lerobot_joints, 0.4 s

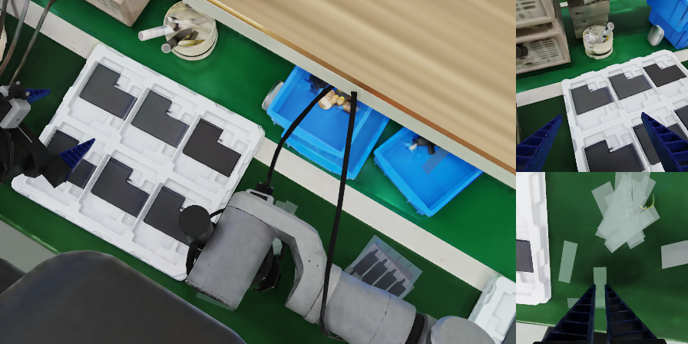R joints -54 -26 75 -111 -49 92 -9, 185 -26 30, -1 0 -100, 21 -98 -1, 14. L joints 49 52 -1 -129 28 9 81, 248 313 104, 78 -23 -58, -28 -96 0, 103. Camera 177 -64 1038, 15 9 -98, 51 -86 0
{"right_j1.pos": -53.6, "right_j2.pos": -26.0, "right_j3.pos": 75.2, "right_j4.pos": -111.2, "right_j5.pos": -49.4, "right_j6.pos": 91.7, "right_j7.pos": -8.8, "right_grip.pos": 13, "left_j1.pos": 48.6, "left_j2.pos": 51.5, "left_j3.pos": -1.3, "left_j4.pos": -129.5, "left_j5.pos": 27.8, "left_j6.pos": 8.8, "left_j7.pos": 80.7, "left_grip.pos": 100}

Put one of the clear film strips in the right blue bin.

{"right_j1.pos": -56.6, "right_j2.pos": -27.4, "right_j3.pos": 74.6, "right_j4.pos": -113.1, "right_j5.pos": -52.5, "right_j6.pos": 92.2, "right_j7.pos": -7.5, "right_grip.pos": 4, "left_j1.pos": 48.6, "left_j2.pos": 51.5, "left_j3.pos": -1.3, "left_j4.pos": -129.5, "left_j5.pos": 27.8, "left_j6.pos": 8.8, "left_j7.pos": 80.7, "left_grip.pos": 100}
